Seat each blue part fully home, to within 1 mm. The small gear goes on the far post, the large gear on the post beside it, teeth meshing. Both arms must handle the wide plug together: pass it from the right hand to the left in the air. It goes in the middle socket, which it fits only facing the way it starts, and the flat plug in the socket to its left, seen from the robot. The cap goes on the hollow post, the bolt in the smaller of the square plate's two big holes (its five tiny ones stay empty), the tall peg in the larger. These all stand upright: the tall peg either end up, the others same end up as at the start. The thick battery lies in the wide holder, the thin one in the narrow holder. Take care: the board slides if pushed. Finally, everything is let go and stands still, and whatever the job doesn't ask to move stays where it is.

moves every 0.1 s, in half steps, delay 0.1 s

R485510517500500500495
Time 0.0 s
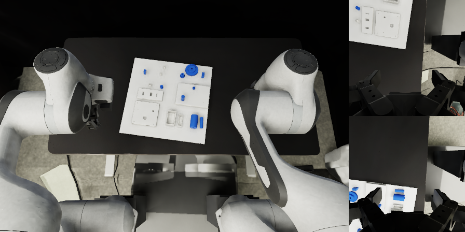C572 R565702319498600501498501400085e566616201 L440699317501600500502500400085e442617198

R472522535500500500495
R459534552500500500483
R461534554498502500487
R461530552500502500490
R476518531
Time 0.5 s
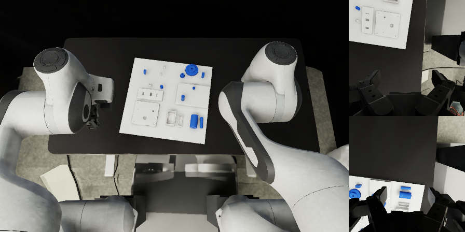C572 R558708328498600501497501400067e566612213 L440699317501600500502500400085e442617198

R474522531500500500485
R470526538500500500485
R457538554500500500488
R472528537
R478522531500502500484
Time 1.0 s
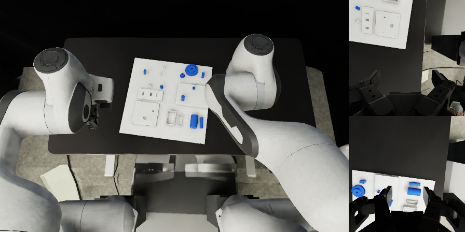C572 R549716338498600501497501400052e565609228 L440699317501600500502500400085e442617198

R472526537500502500483
R459544550498500500486
R472534537
R478524533500500498491
R474526535502502498491
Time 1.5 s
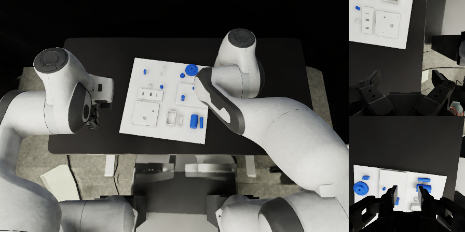C572 R543723347498600500497500400034e563609243 L440699317501600500502500400085e442617198

R461546546500502498493
R476538535
R480530531
R476532533
R466552542
